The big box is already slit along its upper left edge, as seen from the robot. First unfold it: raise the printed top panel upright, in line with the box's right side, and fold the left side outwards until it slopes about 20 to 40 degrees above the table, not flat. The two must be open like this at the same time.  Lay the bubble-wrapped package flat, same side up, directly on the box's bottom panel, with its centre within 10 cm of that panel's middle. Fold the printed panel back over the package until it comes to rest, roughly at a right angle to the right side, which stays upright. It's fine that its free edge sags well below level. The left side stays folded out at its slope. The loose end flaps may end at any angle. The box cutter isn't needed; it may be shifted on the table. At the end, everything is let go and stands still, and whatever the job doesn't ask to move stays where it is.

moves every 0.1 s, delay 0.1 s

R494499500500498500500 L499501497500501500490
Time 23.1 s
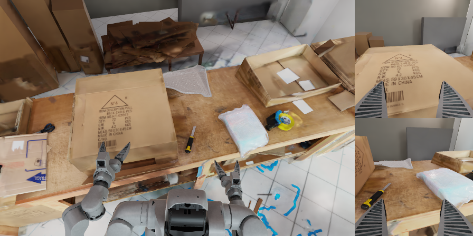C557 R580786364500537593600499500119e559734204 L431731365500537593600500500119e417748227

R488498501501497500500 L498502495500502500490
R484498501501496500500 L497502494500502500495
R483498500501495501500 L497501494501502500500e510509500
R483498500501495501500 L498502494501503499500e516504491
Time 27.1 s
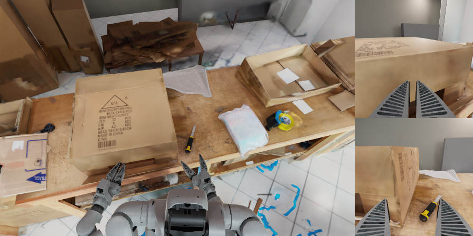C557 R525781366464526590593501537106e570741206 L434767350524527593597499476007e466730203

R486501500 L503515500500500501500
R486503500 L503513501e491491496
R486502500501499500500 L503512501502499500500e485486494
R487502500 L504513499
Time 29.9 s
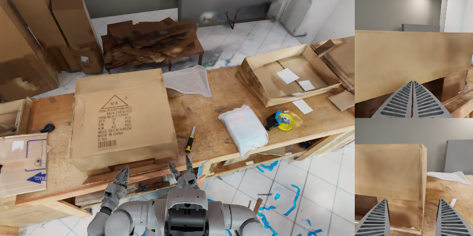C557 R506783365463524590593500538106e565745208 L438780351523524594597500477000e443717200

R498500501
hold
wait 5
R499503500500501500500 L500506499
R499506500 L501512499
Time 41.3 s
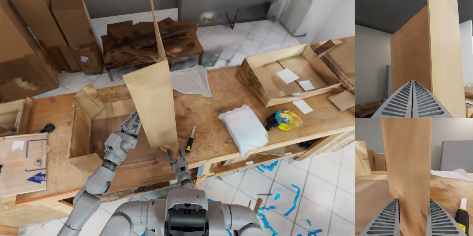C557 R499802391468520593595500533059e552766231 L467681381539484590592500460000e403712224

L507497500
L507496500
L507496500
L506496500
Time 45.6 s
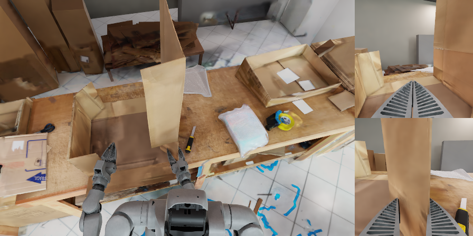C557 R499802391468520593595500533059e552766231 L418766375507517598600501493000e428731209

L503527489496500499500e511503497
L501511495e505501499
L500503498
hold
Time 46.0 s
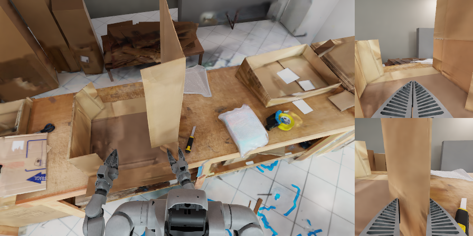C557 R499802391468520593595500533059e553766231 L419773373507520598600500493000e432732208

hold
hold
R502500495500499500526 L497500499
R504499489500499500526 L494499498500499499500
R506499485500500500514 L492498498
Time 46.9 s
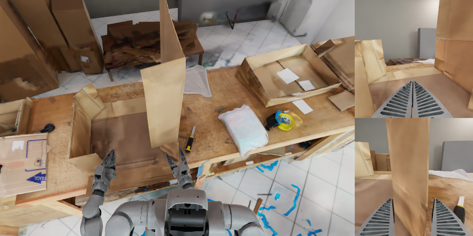C557 R501801384467520592594500534085e556763225 L414773372505520598600500494000e432731208

R507497486499500500511 L491498499
R507498485499500500506 L490498498
R506499484 L491500498499499499500
R506498485 L492499499
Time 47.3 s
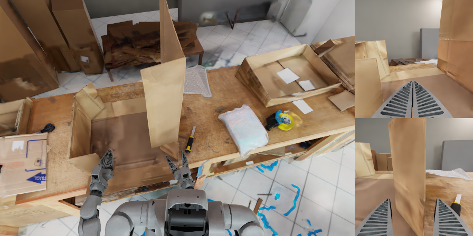C557 R503800378467521592594501534095e558759221 L410771371504520598600500496000e432731208

R507498485 L491499499500499499500
R508498485 L491500499500498499500
R507498488 L493500499
R507498488 L492499498
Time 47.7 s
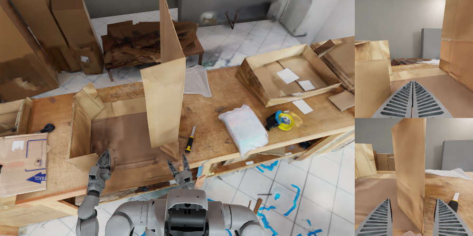C557 R504799373467521592594501534095e561755216 L407771371502520598600500498000e432731208

R508496488499500499500 L491498498499498500500
R509496487 L491499498
R509498486 L492499498
R508499485499500498500 L491499498500498499500
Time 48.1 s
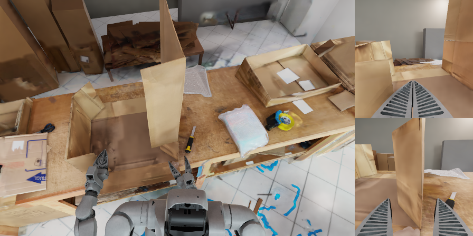C557 R507797368467522592594501534095e563751213 L403769370500520598600500500000e432730208

R508497486 L491499498
R508497486 L490499498499498499500
R508497487 L491500498
R511497490500500497500 L492499498499498500500
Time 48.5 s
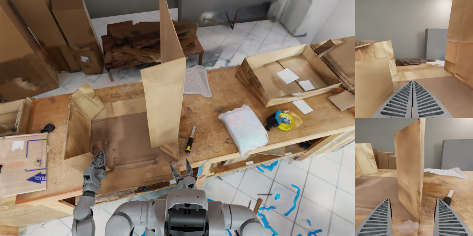C557 R509796363467523591594500534095e566747209 L400768370498520598600499502000e431730207

R515497493501499496500 L491498498
R516499494501499496500 L491497498500497500500
R513498494500499496500 L492497498
R513497494500499496500 L492497497500498499500
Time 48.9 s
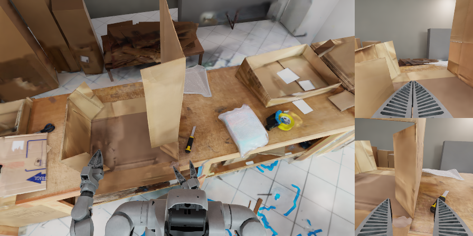C557 R515794361467524592594495535095e570743207 L397767369495520598600500505000e432729207

R514499494500499496500 L491497497499498499500
R514500493500499496500 L491498497499497499500
R511499494500499497500 L493499498
R511498496501499497500 L493498498500498500500
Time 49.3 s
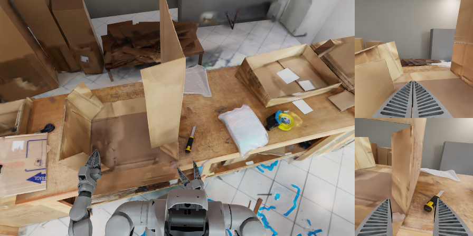C557 R521794359468525591593490536095e573740205 L393765368493520598600499508000e432728207

R513498499501499496500 L492498498
R514498499501499496500 L490498497499497500500
R514499499501499496500 L491498497
R514500499501499496500 L492498498500498499500
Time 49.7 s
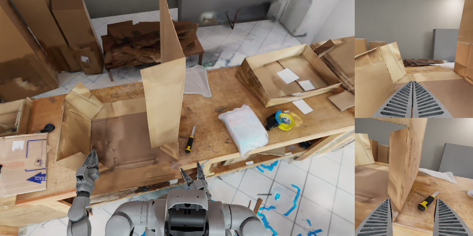C557 R527793359468526591592483536095e576739205 L390764368490521597599500510000e432728206

R513498499501499496500 L492498498500498499500
R513498499501499496500 L490498497499497500500
R513498499501499496500 L490498497
R513498499501498496500 L492499498500498499500
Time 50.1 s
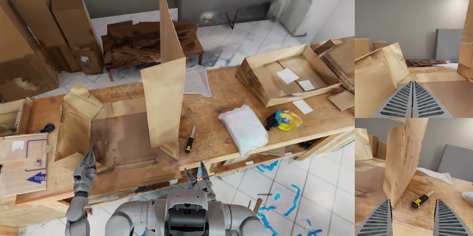C557 R533793360469526591590477537095e579738204 L386762367487520597599500513000e432727206

R513498499500498497500 L492500498
R513498499500499497500 L491499498500497499500
R513499499501499496500 L490499498
R513499499501499496500 L491499498499498500500
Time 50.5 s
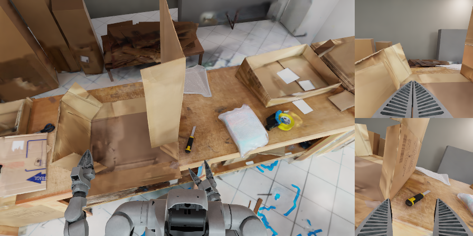C557 R539792360470527591587470538095e582736204 L382761366484520597599499516000e432727206

R513498499501499496500 L491499497499498500500
R513498499501499496500 L492499498499498500500
R512498499501499496500 L492499498500498499500
R512498500501498497500 L492499498500498499500
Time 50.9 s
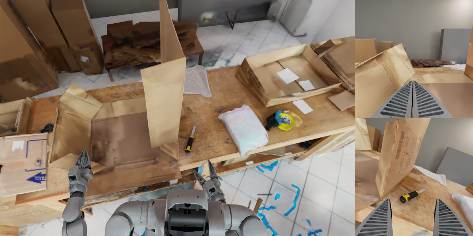C557 R544792360470528591585465538095e584735204 L380760366482520596598500518000e432727206

R513499500501498497500 L490499498500497500500
R512500500501499496500 L490500498
R512500499500499496500 L491500497499498499500
R513499500501498496500 L491500497499498499500
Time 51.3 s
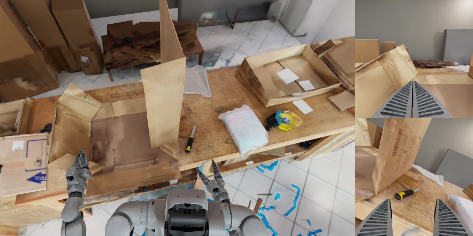C557 R551791361471529591582459540095e587734204 L375759365479520596598499522000e432727206

R513499500501498496500 L492500498499498500500
R513500499501499496500 L491500498500498500500
R512500499501499496500 L491500498500498499500
R513501500501499496500 L490500498500498499500
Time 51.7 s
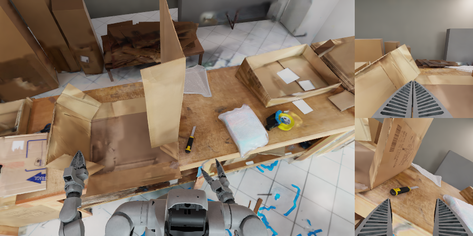C557 R556791361471529591579454540095e589733204 L372759364477520595597499524000e432727206

R513501501500498496500 L490501498500498500500
R513501501500498496500 L490501498499497500500
R512500501501499496500 L490500498
R513501500501499497500 L492500499500498500500
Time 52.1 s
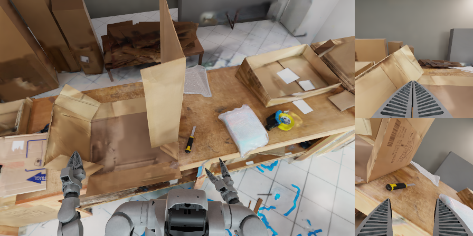C557 R563791362472530591575448541095e591733205 L368758363473521594596500527000e431727207

R514501501501498496500 L492501498
R513501501501498496500 L491500498500498499500
R512500501501498496500 L491500498500498499500
R512501501501498496500 L491501498500498500500
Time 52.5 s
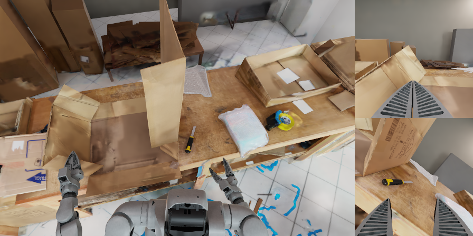C557 R568792363471530591571443541095e593733206 L365758362471520594596499529000e431728207

R512501501501499497500 L490502497499497500500
R512501502501499497500 L490501498
R513501502501498496500 L492501499500498499500
R513500503501498496500 L491502498
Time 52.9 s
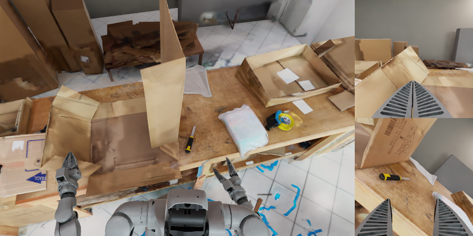C557 R574793363472531591567438542095e596733207 L361758362468521592594500533000e430728207

R512500503501498496500 L491502498500498500500
R512500503501498496500 L491501498500498500500
R512500503501498496500 L491500498500498500500
R513500504502498496500 L490501498499498500500
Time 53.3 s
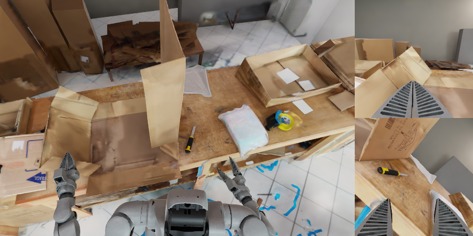C557 R579793364472532590562434543095e598734208 L358758361466520592594500535000e430729208

R513500504502498496500 L491502498499498500500
R513500504501499496500 L491503498500498499500
R512501504501498496500 L490503498500497499500
R513501504501498496500 L490503498
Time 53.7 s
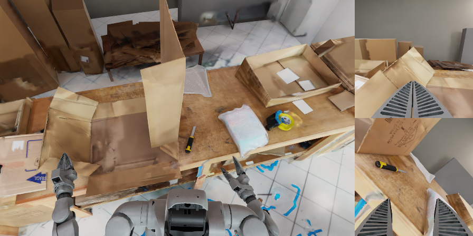C557 R585794365472532590558430543095e600735209 L354759360463521591593500538000e429729208

R512501505502498495500 L492503498500498500500
R512500505502498495500 L492502498
R513500505502498496500 L491502498500498500500
R512500504501498496500 L491502498500498500500
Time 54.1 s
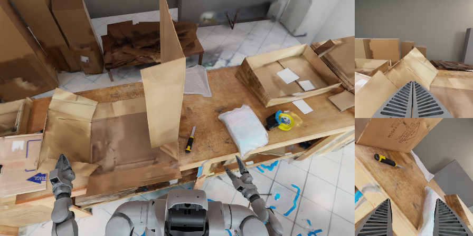C557 R591795367472533590552426543095e603736211 L350760359461521590592499540000e429730209

R512501504501498495500 L491502499500498500500
R512501505502498495500 L490502498499497500500
R513501505502497495500 L490502498
R513500505502498495500 L492503499500498499500
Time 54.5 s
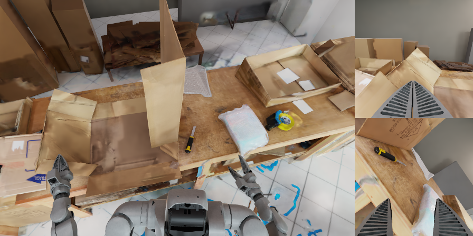C557 R596796368472533590547423543095e606737214 L346760358458521588590500543000e428731210

R512501505502498495500 L492504498
R513500505502498496500 L492504498500498500500
R513499506502498496500 L492503499
R513500506502498495500 L492502499500498500500
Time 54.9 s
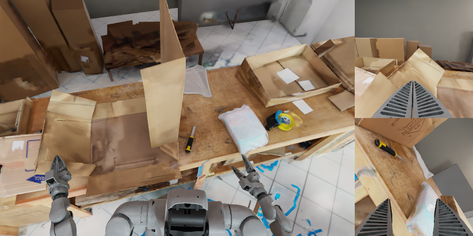C557 R602797370472534590541420543095e608738216 L343761357456521587589500545000e427732210

R513500505502498495500 L492502499
R513500505501498495500 L492503499500498500500
R513500506501498495500 L492503499500498500500
R512501505502497495500 L492503499500498500500
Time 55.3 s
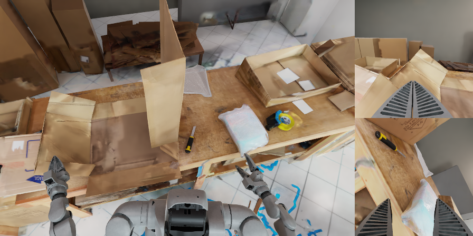C557 R608798372473534590535416543095e611739219 L340762357454521586588499548000e427733211

R512501505502497495500 L492503498499498500500
R513499506502498495500 L492503498499498500500
R513499506502498495500 L492504498
R513500505502498496500 L497500499
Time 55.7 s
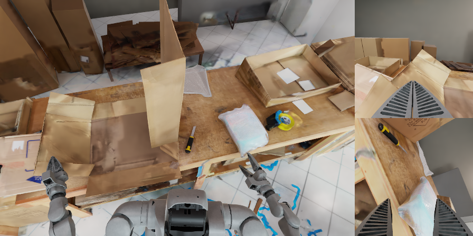C557 R614799373473535590527414542095e614741222 L336763356451521585587500550000e426733212

R513500505502498496500 L503496500
R513499506502498495500 L506494501
R513499506502498495500 L505495499
R513499505502498495500 L505495499
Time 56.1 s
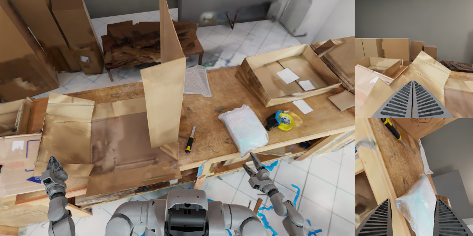C557 R619800374473535590522412541095e616741225 L338760356451521585587500550000e426733211

R513500505501498495500 L505495499500501499500
R512500506501497495500 L506495499
R512500506502497496500 L506496499
R513499506502498496500 L506495499499501500500
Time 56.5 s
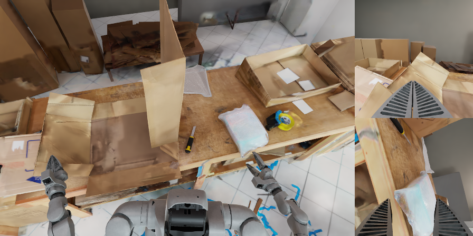C557 R624801376473536589515410541095e619742228 L340758356452520586587500549000e427731210

R512500505502498495500 L506494499
R512499505502498495500 L507494500500501499500
R513499506502498496500 L507494499
R513499506502498496500 L507494499499502499500
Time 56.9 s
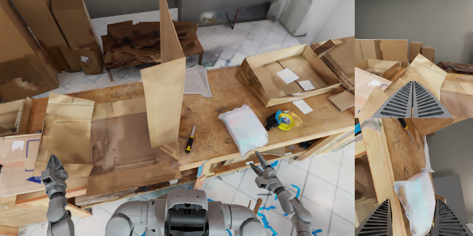C557 R630802377473536589509409540095e621743231 L342754356453520586588499548000e428729209

R513500506501498495500 L507493499
R512500506501498495500 L508494500
R512499506502498496500 L508494501
R511500507502498496500 L507494499500501500500
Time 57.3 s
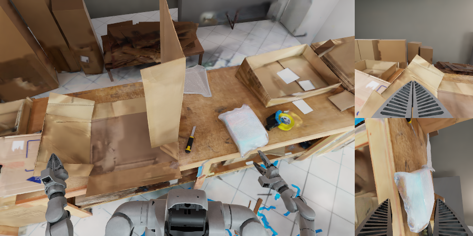C557 R636803379474537589502408538095e624743235 L344751356455521587589500546000e428727208

R510503508501497496500 L508493499
R508505508501497496500 L509491499500502500500
R508504509501498496500 L508491500
R507503508501498497500 L508494500
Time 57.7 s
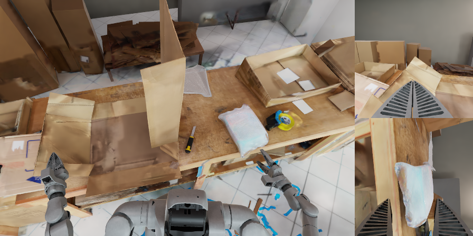C557 R641805382474537589496407537095e626744240 L347747356456520588590500545000e430725207

R506503507501498497500 L507495499499501499500
R505504506501498497500 L506495499
R503503505 L506497500
R500502505 L506497500
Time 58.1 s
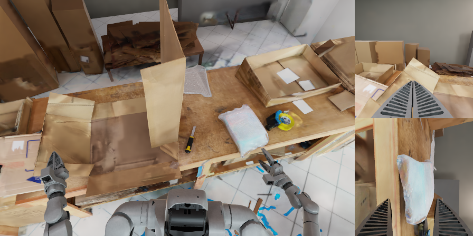C557 R644806385474537589492407536095e627745244 L350744356457520588590500544000e430723206

R497503506 L505496499499501499500
R497504505 L505496499
R498503505 L505498500
R499503505 L506498500500501500500
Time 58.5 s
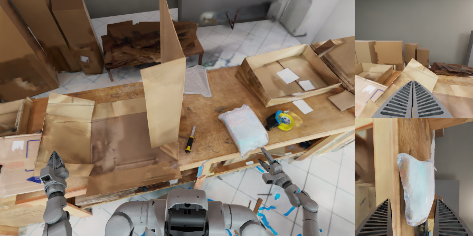C557 R643808387474537589492407536095e628746246 L351741356458521588590499543000e431721205

R499502505 L504498500
R500502504 L504497500
R499503503501500499500 L504496500
R499502503 L503498499499501500500
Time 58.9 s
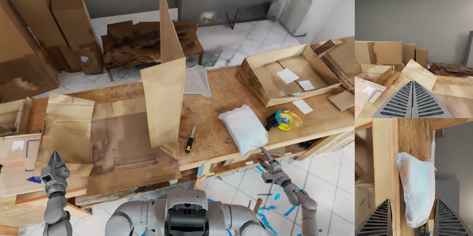C557 R643809388474537589491407536095e628747247 L352740356458520589591500542000e431721205

R499501503 L502499499
R499502503 L503500500
R500502503 L503500500
R500501503 L504500501
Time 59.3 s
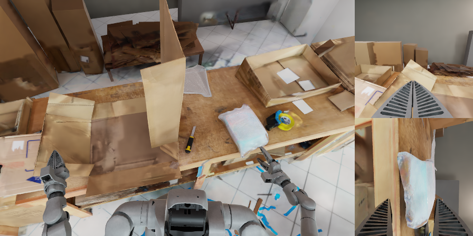C557 R643809389474537589492407536095e628747248 L353739355459521589591500542000e432720204

R499501502 L503500500
R499502502 L503500500
R499502502 L502500500
R500502502 L502500499500501499500
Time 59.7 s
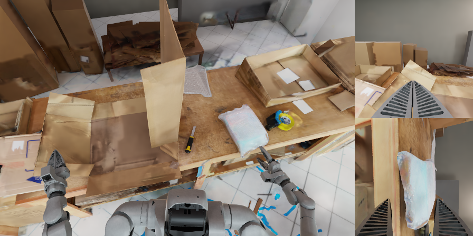C557 R643810390474537589492407536095e628748248 L354738355459521589591500542000e432719204

R500502502 L502500499
R500501502 L502500499
R500501502 L502499500
R500502502 L503499500
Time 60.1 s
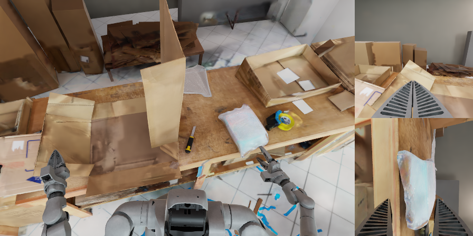C557 R643810390474537589492407536095e628748249 L354737355460520589591499541000e432719204

R500502502 L502500500
hold
hold
L501502500
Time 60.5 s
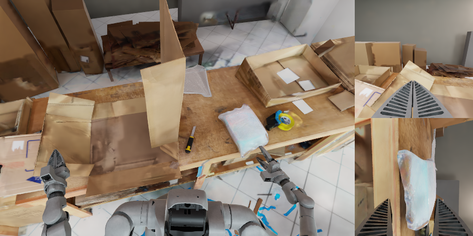C557 R643811391474537589491407536095e628748250 L355737355460520589591499541000e432719204

L501502500
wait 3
R499500502
R498500504
R498500506
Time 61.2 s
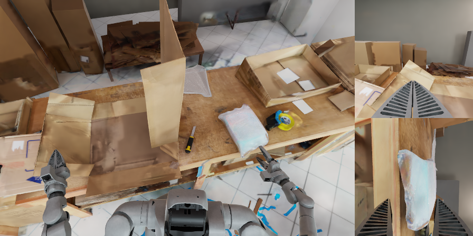C557 R643811391474536589491407535095e628748250 L355737355460521589591499541000e432719204

R498500506500499499500
R498500506
R498501506
R499500505
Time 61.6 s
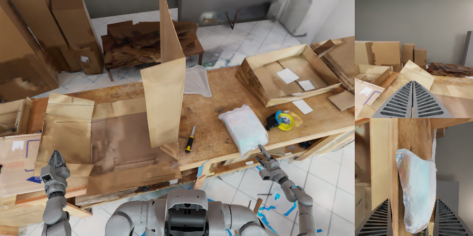C557 R642811394473536589490407535095e628749252 L355737355460521589591499541000e432719204

R499500505
R499501505
R499500505
R499500505
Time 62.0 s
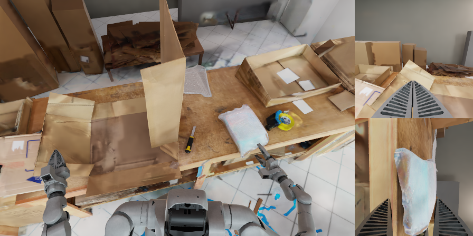C557 R641811395473537589489407535095e629749253 L355737355460521589591499541000e432719204

R499500505
R499500506
R499499506
R499499506
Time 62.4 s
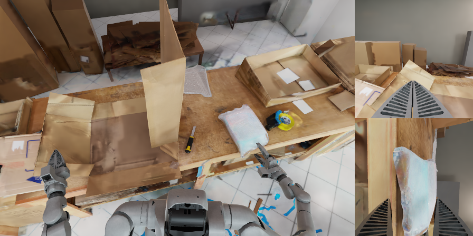C557 R641812397473537589489407535095e629750254 L355737355460521589591499541000e432719204

R498500506
R499500506
R499499506
R499499506
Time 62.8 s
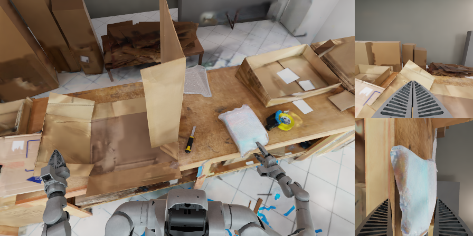C557 R640812399473537589489407535095e629750256 L355737355460521589591499541000e432719204

R499499505
R499499505
R499500506
R499500506
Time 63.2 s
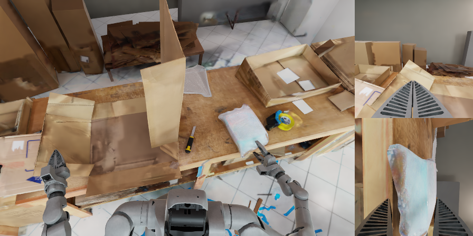C557 R639812401473537589489407535095e629751257 L355737355460521589591499541000e432719204

R499499506
R499499506
R499499506
R499499506
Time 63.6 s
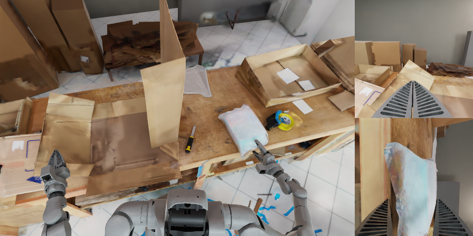C557 R639812403473537589489407535095e629751259 L355737355460521589591499541000e432719204

R499500506
R499500506
R499499505
R500498503
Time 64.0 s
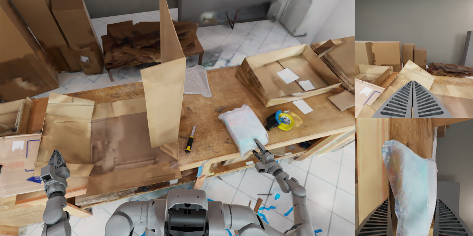C557 R638813405473537589489407535095e629752260 L355737355460521589591499541000e432719204

hold
hold
hold
R500500501499501500460
R500500501499500500460
